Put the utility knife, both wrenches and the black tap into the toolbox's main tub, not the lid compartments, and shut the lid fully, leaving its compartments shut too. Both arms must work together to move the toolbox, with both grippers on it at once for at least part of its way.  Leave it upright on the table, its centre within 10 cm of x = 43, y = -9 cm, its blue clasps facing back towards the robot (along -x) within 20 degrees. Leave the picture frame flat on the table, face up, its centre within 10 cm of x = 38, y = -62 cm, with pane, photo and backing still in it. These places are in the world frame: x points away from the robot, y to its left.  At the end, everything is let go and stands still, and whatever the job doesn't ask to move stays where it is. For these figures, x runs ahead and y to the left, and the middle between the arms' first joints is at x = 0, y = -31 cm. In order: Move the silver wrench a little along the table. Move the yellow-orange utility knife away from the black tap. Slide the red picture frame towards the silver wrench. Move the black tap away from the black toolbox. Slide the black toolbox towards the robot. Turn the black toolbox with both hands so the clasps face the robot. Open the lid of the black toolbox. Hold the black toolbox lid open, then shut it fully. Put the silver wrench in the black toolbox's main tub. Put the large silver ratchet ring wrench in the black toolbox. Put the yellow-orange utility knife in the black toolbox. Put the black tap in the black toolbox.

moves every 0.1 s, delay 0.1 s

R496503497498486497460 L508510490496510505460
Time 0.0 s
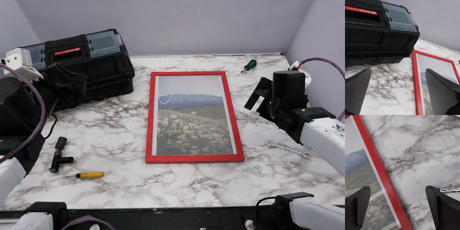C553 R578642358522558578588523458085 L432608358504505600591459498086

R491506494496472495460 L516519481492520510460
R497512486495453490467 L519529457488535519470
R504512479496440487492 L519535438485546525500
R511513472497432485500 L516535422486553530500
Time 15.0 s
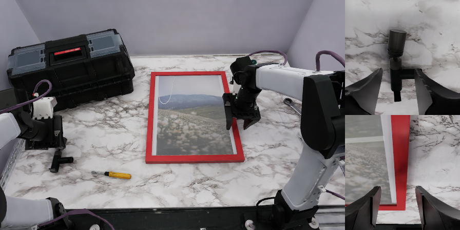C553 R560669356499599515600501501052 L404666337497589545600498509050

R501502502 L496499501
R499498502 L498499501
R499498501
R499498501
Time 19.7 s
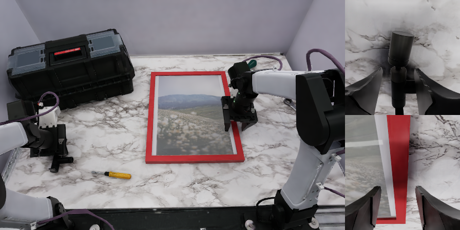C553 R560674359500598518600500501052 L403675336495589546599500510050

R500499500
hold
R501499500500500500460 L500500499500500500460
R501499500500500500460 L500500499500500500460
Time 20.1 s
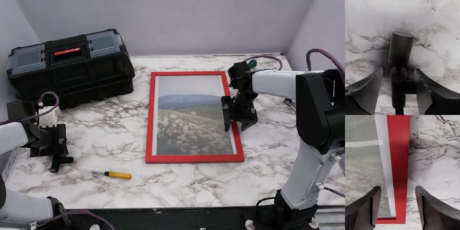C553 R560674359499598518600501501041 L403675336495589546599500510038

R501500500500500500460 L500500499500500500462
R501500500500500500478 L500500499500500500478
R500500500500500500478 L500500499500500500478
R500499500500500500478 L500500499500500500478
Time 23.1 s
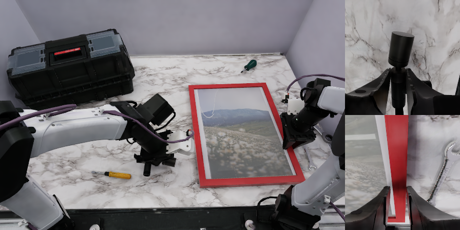C553 R604674340498599516600502504023 L495668322545589497494500400023

R502498500502498499490 L512522496501506497490
R502498500502498499490 L509516495500506498490
R502498500502498499490 L511507496500506497490
R502498500502498499490 L512501497501505497490
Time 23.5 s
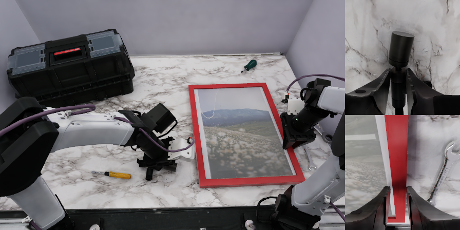C553 R604674340498599517600502504023 L495675322544590496493499400023

R502498501 L511499496500505497490
R501498501 L510499495500505497490
R500498502 L509499495500505498490
R500498502 L509499495500505498490
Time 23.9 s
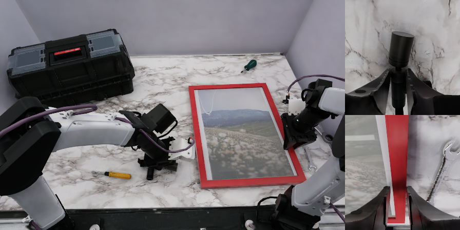C553 R605674340498598518600501505023 L495675322545589496492500400023

R500498501 L508498495500504498490
R499498501 L506498497500503498490
R499498501 L504498499
L503498501
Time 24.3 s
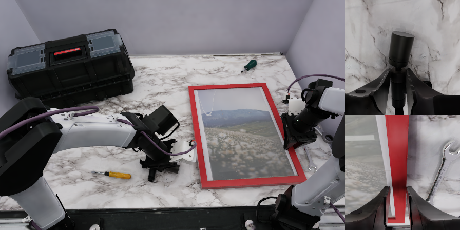C553 R605674340498598518600501506023 L497675321545589494489499401023

L502498501
L502498501
L502498501
L502498501
L502498501
L502499502
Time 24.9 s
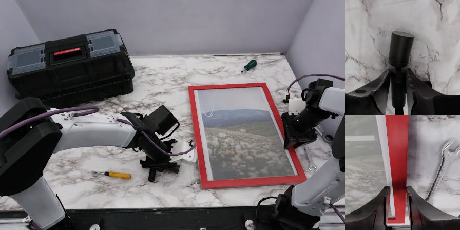C553 R605673340498598518600501506023 L497675321546589494488499401023

L501499502
L501499502
L501499502
L501499502
L501499502
L501499502
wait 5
R500500500500500500514 L499500500500500501540
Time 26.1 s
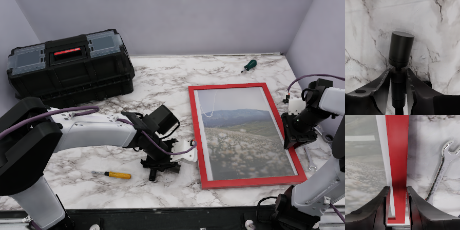C553 R605673340498598518600501506023 L498675321546588494488499401023

R500500500500500500514 L499500500500500501540
R500500500500500500513 L499500500500500501538
L496503498499500501505
R500503500 L495504498
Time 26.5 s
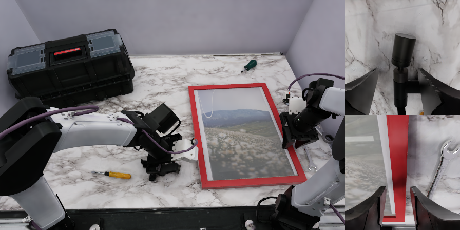C553 R605673340499598519600500506036 L499674322547588495488500401063

R500503500 L495504497
R500503500 L495504497
R500503500 L496504497
R500503500 L496503497
R500503500 L496503497
R498496495497501502500 L491498494497500504500
R496489490494501503500 L487492490496500506500
R491469489494502504500 L487470495498500506500
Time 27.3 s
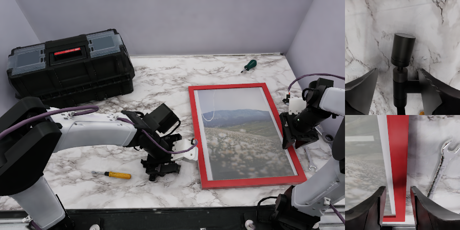C553 R604672339498598517600501506036 L497674320545589493488498401063

R486451491495503505500 L491447503502499504500
R467440500499507513500 L482430526519494498500
R448434508503511521500 L469425544534489495500
R428441514504512528500 L444441549543484495500
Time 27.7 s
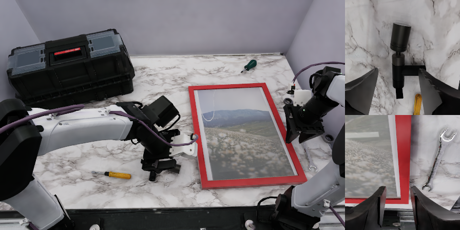C553 R600657341492598518600508501036 L494660323546589503491508401063

R417451515504513532500 L427460553547481498500
R413457515503514534500 L421475553547479499500
R414457516503515534500 L424475556549480499500
R416452520504515534500 L427470557551481498500
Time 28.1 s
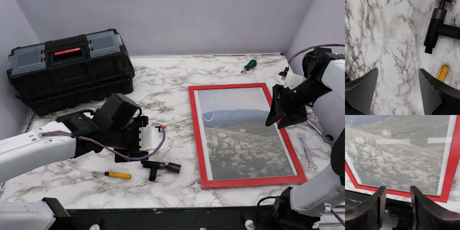C553 R580647346470593522595532494036 L473653332543581540506542409063

R417449524506515534500 L428466556552481497500
R417447528508515535500 L430469552545483502500
R418445531509515535500 L433472548538484506500
R418443532510515536500 L436471547532485511500
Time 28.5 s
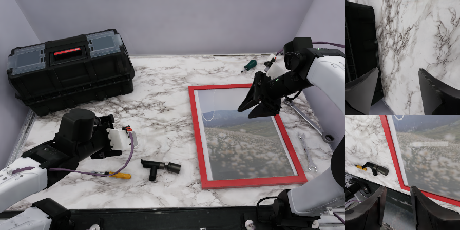C553 R553634352446578531577561483036 L445651345528557578522575437063

R419444530509514536500 L437472545528485513500
R419447526508513536500 L437473544526485515500
R421447524508513536500 L436472543526484516500
R428453520508511533500 L435474540525484516500
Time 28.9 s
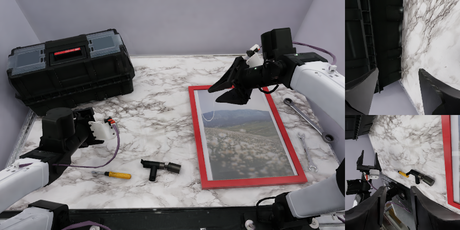C553 R528623358429558541554582478036 L424652356506547588519586453063

R436456517508510529500 L434472538526484517500
R455467513507507521500 L433471536526484517500
R469478509505505514500 L434472535525484517500
R485489508504504508500 L445470534525487514500
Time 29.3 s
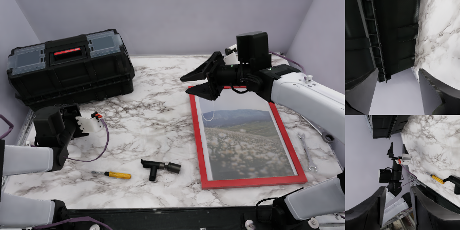C553 R510613359420540545533592479036 L404657363485539591512592463063

R493498506503504504500 L456464536526489512500
R497502506502503502500 L470459538526493509500
R498503504502502501500 L478460537523496507500
R497503504 L483465530518496505500
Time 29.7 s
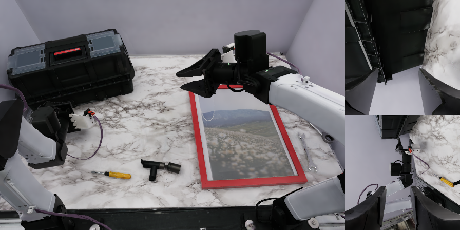C553 R509612360420537546530593478036 L395658372477528593507596473063

R497503503503502500500 L484471525513497503500
R498503503 L487474517511497502500
R499502502 L489478512509497502500
R500499502 L491481507508497502500
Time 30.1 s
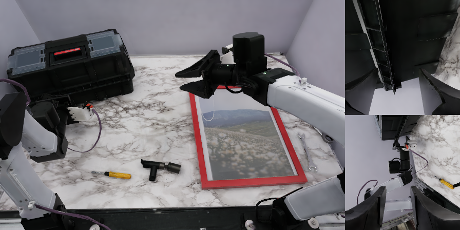C553 R509613361420537548530593479036 L393655376476522594505597478063

R500498501 L492481507507497502500
L492481507507497501500
L492482507507497501500
L493482506507498501500
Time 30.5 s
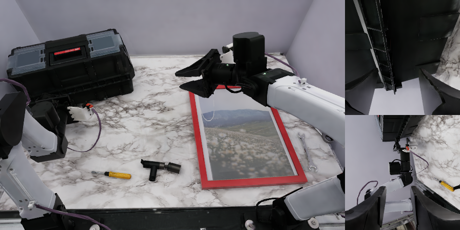C553 R509613361420536549530593480036 L393654377476521595505598479063

L494486504506498501500
L497493500503499500500
L499498499
hold
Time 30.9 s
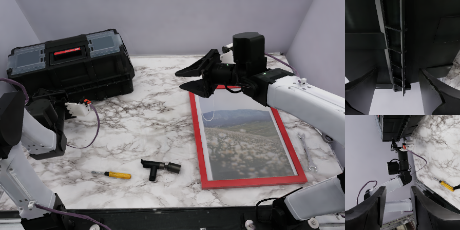C553 R509613361420536549530593480036 L391651379475516595504599485063

hold
L498502504500499500460
L497502508499499500460
L496502511499500500460
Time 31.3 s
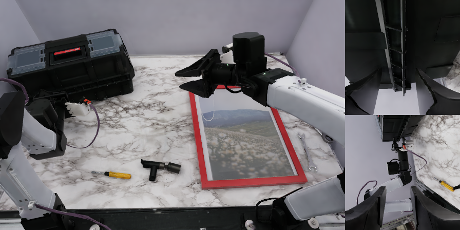C553 R509613361420536549530593480036 L391650379474515595504599485025

L496502511499500499475
L498506506498500499480
L499505505498500499482
L499505504498500500482
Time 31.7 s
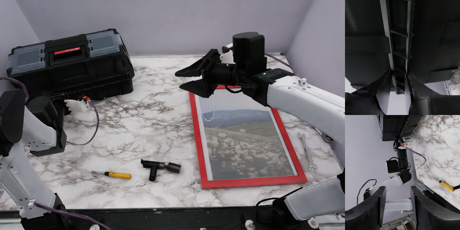C553 R509613361420536549530593480036 L390650381474514595504599486019

L500505503498500500482
L499504499498497500490
L499504496499494500490
L505504488499488500490
L509504479499482500490
L520506469499477500490
L528507460498475499490
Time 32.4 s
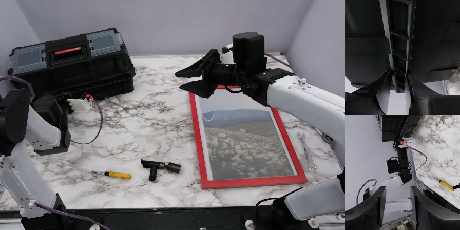C553 R509613361421536549530593480036 L393650380464513593505599488019

L534508455497475499490
L537509452496476499490
L538510451495477500490
L537511450494477500490
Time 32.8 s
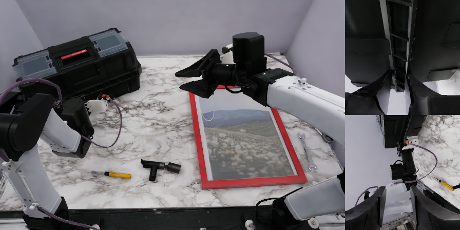C553 R509613361421536549530593480036 L407650371447512584507599490019

L537513449494478501490
L536514450493479502490
L535514451493481504490
L534513450493483505490
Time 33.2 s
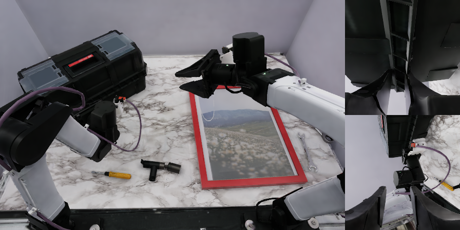C553 R509613361421536549530593480036 L422650361433513573509599491019

L530509455494488504490
L527505461495492504490
L528504472496496502490
L531504481497499500490
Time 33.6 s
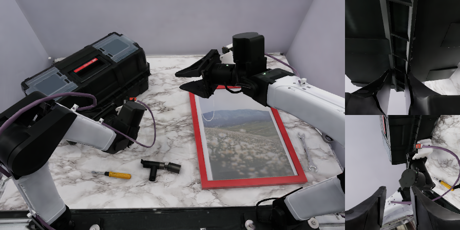C553 R509613361421536549530593480036 L430650356426513566510599492019

L526504485
L520504487497502500490
L512505487497502499490
L504505487496502499490
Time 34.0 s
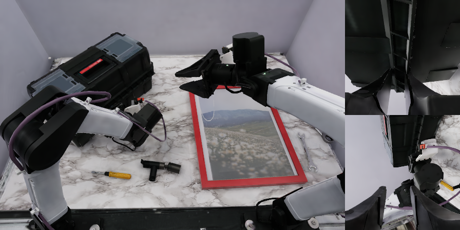C553 R509613361421536549530593480036 L436650355425512565510599493019

L501505490497502499490
L501505492497502500490
L501505492497502499490
L501505492497502500490
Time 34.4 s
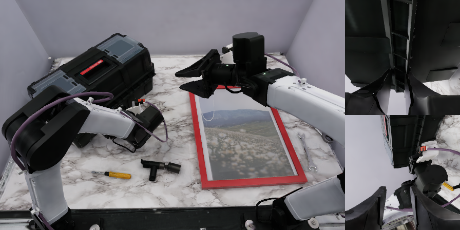C553 R509613361421536549530593480036 L436650354425512565510599493019

L501505493497501499490
L500504495497501499490
L499504496497501499490
L499504498
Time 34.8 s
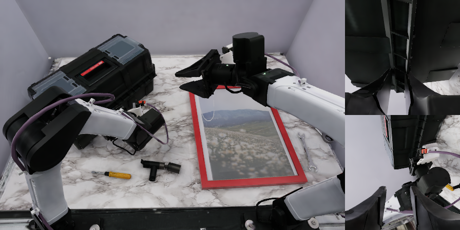C553 R509613361421536549530593480036 L437650353426512566509599493019

L499503498
L499503498497500500528
L498503498497500500528
L499503499497500500526
L497497500499500503500
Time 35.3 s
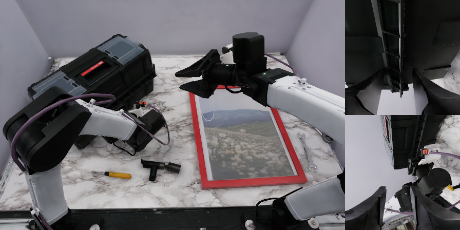C553 R509613361421536549530593480036 L437653352428518566514598489046

L496492501501499505500
L496492501502499505500
L497492501502499504500
L498492502502499504500
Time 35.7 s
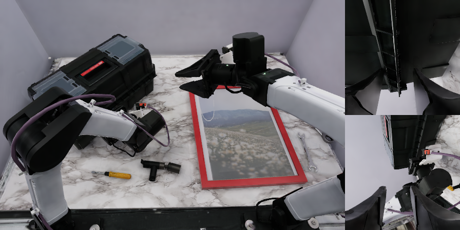C553 R509613361421536549530593480036 L437653352427518566514598488046

L498492502502500503500
L505494498499504501500
L511498493496507499500
L517489488495510489500
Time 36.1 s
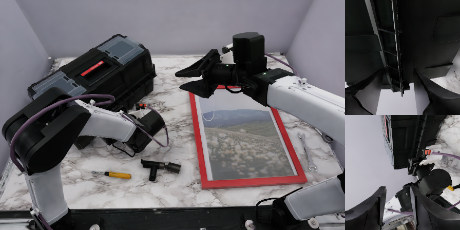C553 R509613361420536549530593480036 L437652351428517567510599487046

L523481485494513480500
L519465487496510466500
L513455490496506456500
L509454497496501446500
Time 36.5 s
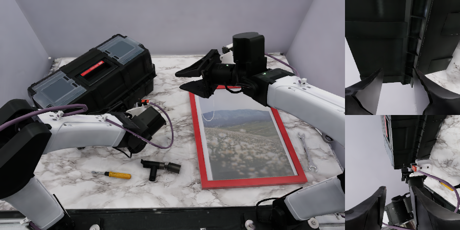C553 R509613361420536549530593480036 L442639347441531575532594487046

L512455505497497436500
L506461516495500435500
L503466524494506437500
R495501506501502501500 L489478533492519451500
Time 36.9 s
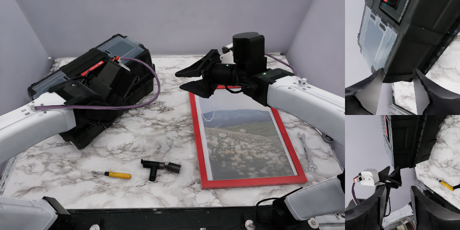C553 R509613361420536549530593480036 L437621352462555575580560496046

R489502511502504502500 L480483542493531462500
R472511518503506502500 L472492546494537470500
R457521524502508503500 L471493550497539472500
R442537529500509502500 L471493553499539472500
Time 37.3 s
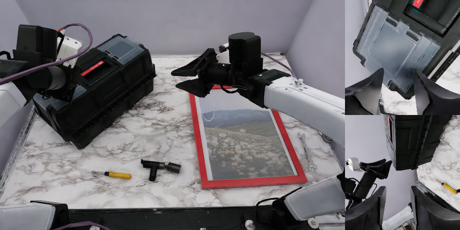C553 R502613362421534551529594483036 L417618360488570571593532484046

R435545531499510502500 L470496552499538471500
R432544532499510502500 L466497550500536472500
R431536534501510503500 L462496548501534472500
R435522540503508504500 L466507545501527480500
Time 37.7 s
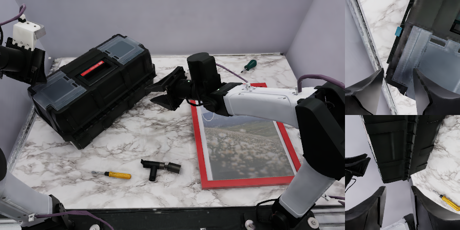C553 R480634364424542550533591475036 L395619376517573567593511464046

R441516543504506504500 L471519540500521487500
R457507540504505504500 L492536526498514492500
R470503533503504504500 L505541519498510495500
R484500521502503503500 L513535509500508494500
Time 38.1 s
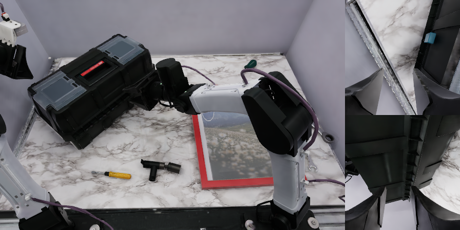C553 R465641373425540552532592476036 L383630384528575560589503454046

R491497515502503503500 L516529506501506493500
R494498510502502503500 L515518508503506494500
R495499509501502502500 L513507511504505495500
R495499509501502502500 L512498513506505496500
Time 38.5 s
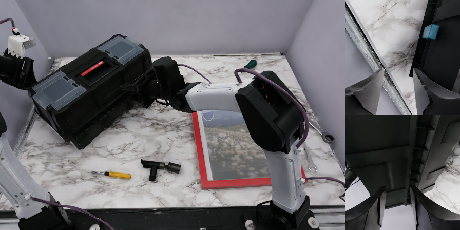C553 R464640374425539553531592476036 L384638382530577556588499453046

R495499509501502502500 L512496513506505496500
R496500508 L512497512506505495500
R497500505 L512497511505505495500
R499499503 L512497510505505495500
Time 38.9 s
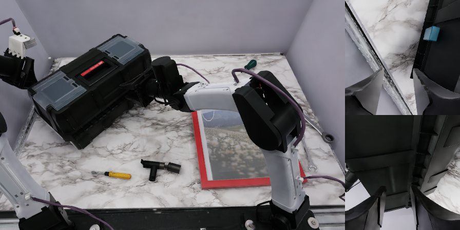C553 R463640376425538554529593476036 L384638384530576557588501453046

R499497502 L510498507504504495500
R499497501 L508499505503503495500
L504501503501502496500
L502502501
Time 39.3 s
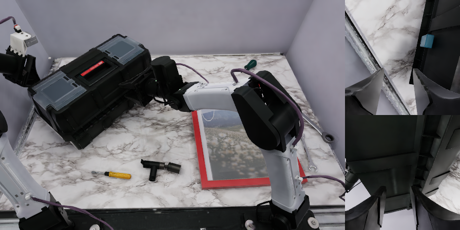C553 R462639377425537555528593477036 L386636386535573559586500449046

R501502499 L500503500
R501502499
R501502499 L499496499
R501502499 L499495499
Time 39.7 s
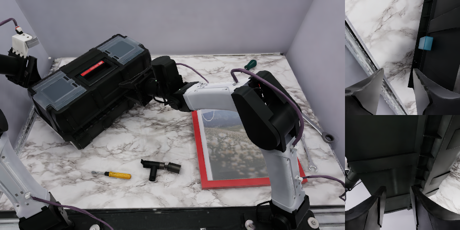C553 R462639377425537555528593477036 L387638386536573558586498449046

R501502499 L499496499
R501502499 L499497498
R500502499 L499499498
R500502499 L499499498
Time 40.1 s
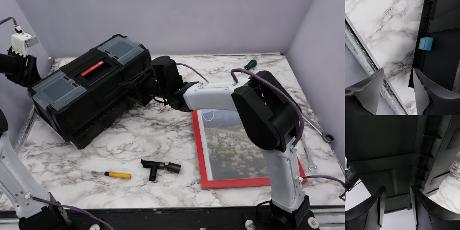C553 R462639377425537555528593477036 L387638386536573558586498449046

R500502499 L499499499
R501502499 L498498499
L498498500
R500502499 L499499500
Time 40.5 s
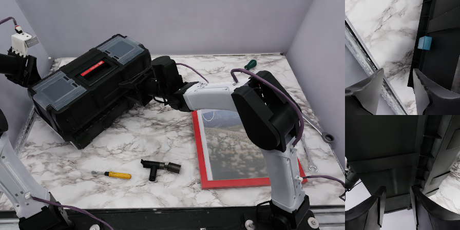C553 R462639377425537555528593477036 L387637386537573558586498449046

R500502499
R501502499
hold
R498502501499500499464 L502500497501499501460
R496503503499500499464 L506500495501499502460
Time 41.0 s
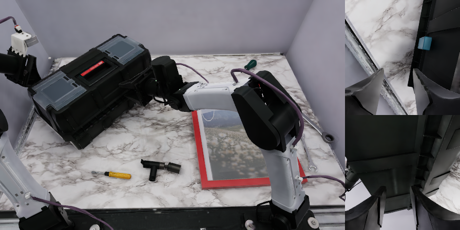C553 R462639377425537555528593477022 L387637386537573558586498449033

R490500508499500499478 L514500488501499501467
R484497514 L520498482501499501500
R488493515502500501500 L527495479499501498500
R495493513503500502500 L530495479497502495500
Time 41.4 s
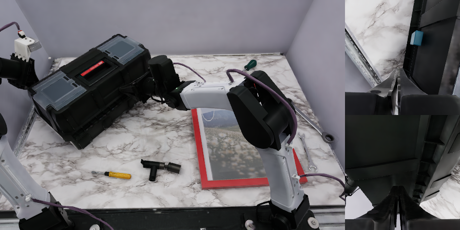C553 R459640380425536555528593477000 L392639380537574557586496448000

R509498513 L539497472497505494500
R518499517502498501500 L554503459495509491500
R525499521501497501500 L568503450497510492500
R531500525501497501500 L578501447497511492500
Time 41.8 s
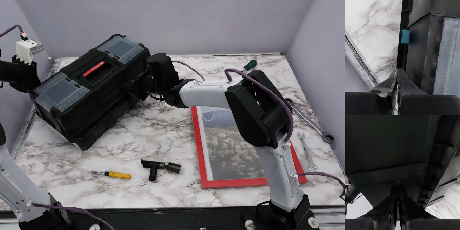C553 R461640382424536554528593477000 L398637374538573557584499446000

R528500525501499501500 L581500451500508491500
R523500522501500501500 L577499457502504489500
R514499519500500501500 L573500463505500487500
R507498516 L574498467507499486500
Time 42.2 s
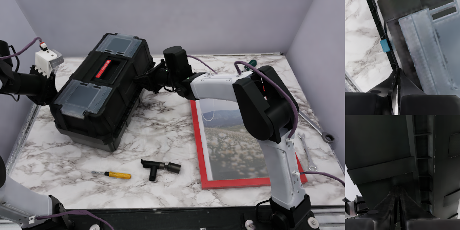C553 R472641392426537557527593475000 L418635361542569559580503440000

R498497513500497501500 L577495473510499484500
R491494510500495501500 L579492480512499483500
R481493505499493502500 L577490486513498482500
R474493499499491502500 L573488492515497482500
